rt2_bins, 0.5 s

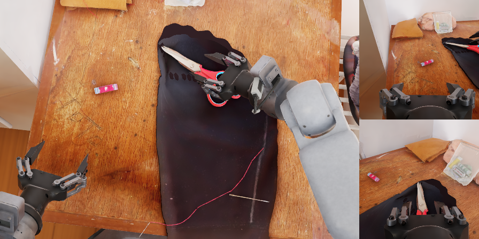R 504 -41 49, 41 68 -61, 86 -52 0, 50. L 283 199 100, 78 -14 -61, -15 -99 3, 90. Camera 137 -43 1118, 22 3 -97, 13 -99 0

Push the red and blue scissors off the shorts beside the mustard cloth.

0 131 134 105 128 128 128 125 128 128 128 128 128 128 0
